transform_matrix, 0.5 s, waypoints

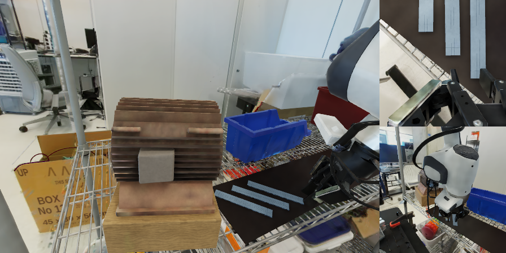R 515 30 43, 23 31 -93, 79 -62 -1, 36. Camera 267 423 365, 87 -27 -42, -26 -96 7
matrix: 0.573 0.788 0.226 0.515 0.726 -0.616 0.305 0.030 0.379 -0.011 -0.925 0.043; gripper: 0.036

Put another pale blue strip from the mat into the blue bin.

matrix: 0.583 0.769 0.261 0.535 0.703 -0.639 0.313 0.024 0.408 0.001 -0.913 0.020
